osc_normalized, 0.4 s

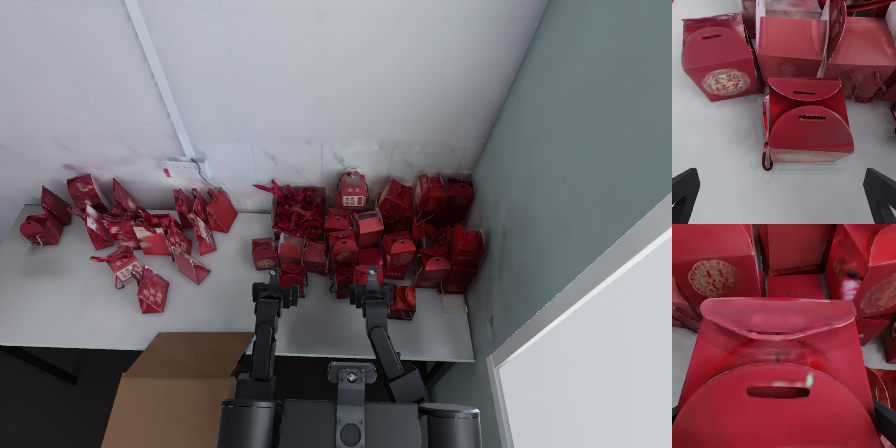R 470 -75 205, 77 3 -64, 7 -100 3, 88. L 475 224 168, 76 -3 -65, -4 -100 0, 99. Camera -113 43 1385, 57 0 -82, 3 -100 2

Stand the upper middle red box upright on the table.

[-0.123, 0.538, -0.117, 0.005, -0.002, -0.125, -0.66, 0.000, 0.000, 0.000, 0.000, 0.000, 0.000, -1.00]
